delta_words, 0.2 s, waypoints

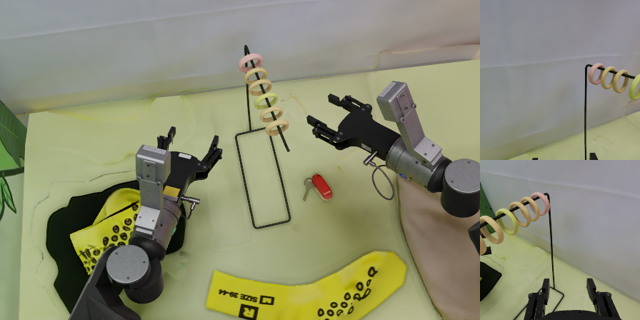R 145 887 398, -71 33 62, 68 10 73, 50. L -80 903 354, 27 30 91, 96 -5 -27, 69. Camera 1091, 0 94 33, 100 0 0

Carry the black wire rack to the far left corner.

R right 0 tipaway 0 open 1 L right 20 down 1 away 24 tipnear 1 cw 7 tipright 1 open 1
